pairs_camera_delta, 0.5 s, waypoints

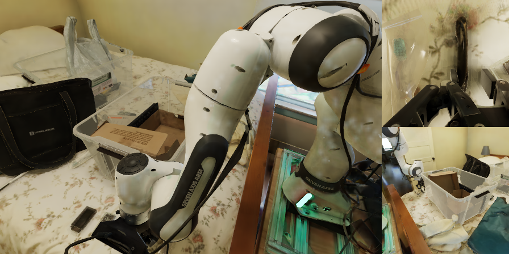R -159 362 630, -9 83 55, -92 -28 27, 35. Camera 716, 5 -78 -62

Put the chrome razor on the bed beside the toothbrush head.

position x=+1 y=-25 z=-20 rotation rx=-0.1 ry=+0.0 rz=+0.0 grip=+2
